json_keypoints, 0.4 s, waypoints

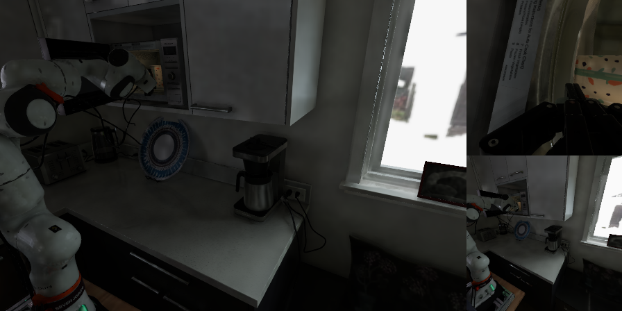R 676 197 591, 82 42 -38, 35 16 92, 3. Camera -235 -739 710, 82 45 -36, 47 -88 -2
{"arm": {"points": [577.5, 146.9, 636.8, 672.5, 195.1, 580.3, 680.4, 198.7, 601.3]}}

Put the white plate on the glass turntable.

{"arm": {"points": [575.3, 147.4, 637.1, 670.6, 196.1, 581.7, 677.6, 199.3, 600.2]}}
